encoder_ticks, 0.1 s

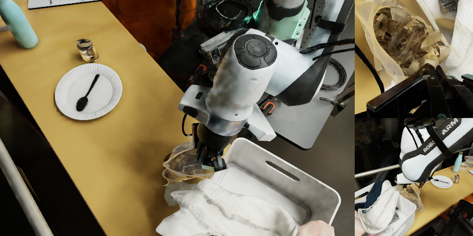R joints 41 17 -30 -124 6 155 41, 622 111 205, 28 -2 -96, 52 85 13, 6. Camera 851 221 919, -36 -28 -89, -61 79 0
2513,2245,1707,636,2120,3814,2510,6

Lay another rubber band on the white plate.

2527,2218,1694,623,2095,3810,2524,0
